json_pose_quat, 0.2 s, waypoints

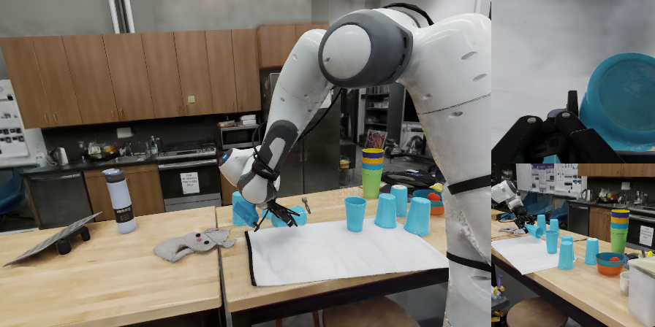R 517 124 71, 10 -59 -80, 99 14 1, 57. Camera -204 439 494, 94 -24 -25, -27 -96 -9
{"arm": {"position": [0.517, 0.124, 0.071], "rotation": [0.242, 0.622, 0.717, -0.201], "gripper": 0.057}}

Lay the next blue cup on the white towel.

{"arm": {"position": [0.521, 0.131, 0.044], "rotation": [0.313, 0.588, 0.698, -0.263], "gripper": 0.017}}
